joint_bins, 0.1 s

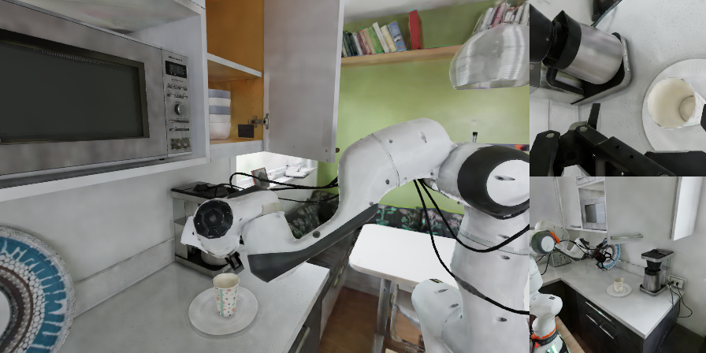R joints 37 -7 -11 -123 -61 113 -14, 572 71 253, 49 -65 -58, -71 9 -70, 87. Camera 113 601 613, 52 -83 -20, -85 -53 1

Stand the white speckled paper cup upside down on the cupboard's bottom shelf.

129 135 129 129 127 126 121 254
